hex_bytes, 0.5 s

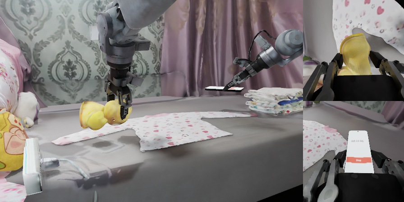R 328 150 1008, -63 64 43, 55 -2 84, 70. L -113 184 719, -13 92 37, 62 36 -70, 68. Camera 263, 0 20 98, 100 1 0

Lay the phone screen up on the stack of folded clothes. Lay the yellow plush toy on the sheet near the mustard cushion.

687C774233047EBC04B425189F2850805807800B8C
